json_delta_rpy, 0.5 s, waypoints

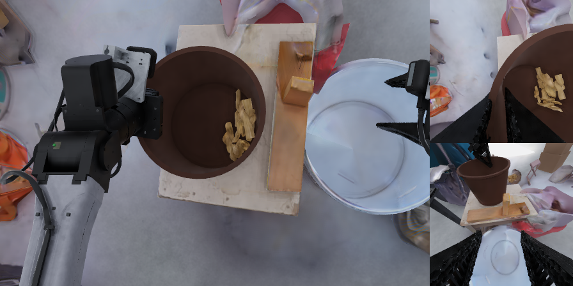R 429 -152 589, 15 85 -51, 97 -22 -9, 65. L 448 218 572, 45 -11 -88, -17 -99 4, 17. Camera 299 -6 1300, 10 16 -98, 2 -99 -16

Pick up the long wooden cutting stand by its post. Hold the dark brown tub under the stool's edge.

{"right": {"position": {"x": 0.1, "y": 0.0, "z": -0.1}, "grip": 0.70}, "left": {"position": {"x": -4.2, "y": -3.9, "z": -6.4}, "rotation": {"roll": -0.5, "pitch": 1.0, "yaw": -0.1}, "grip": 0.45}}
